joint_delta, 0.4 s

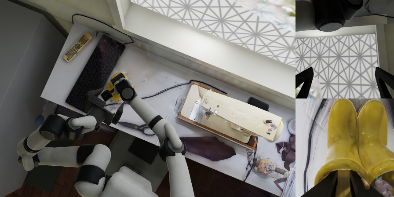R joints -46 -30 -82 -50 -37 9 -75, 349 280 101, 1 0 -100, 40 92 0, 16. L joints 44 71 122 -142 15 -68 -78, 275 245 449, 78 -1 -62, 1 100 0, 89. Camera 266 96 1349, 8 4 -100, 52 -85 1

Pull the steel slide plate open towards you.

R443537524409531534456502 L500500500500500500500499
